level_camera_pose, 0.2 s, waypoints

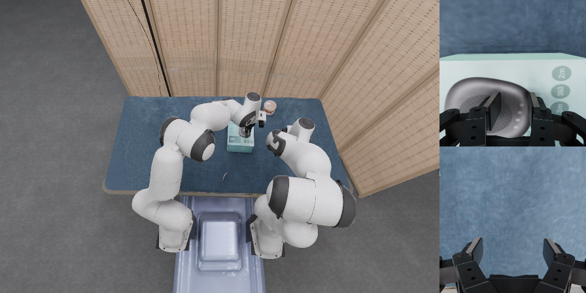R 366 1061 490, -2 100 0, 99 2 -11, 65. L 182 1117 670, 3 100 -3, -7 -3 -100, 30. Camera 1230, 1 89 46, 100 -1 0
R592765373498600500599502489065 L545779418503600497493497400030

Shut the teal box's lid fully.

R592764370500600500600500491065 L545777419499600500494500400030
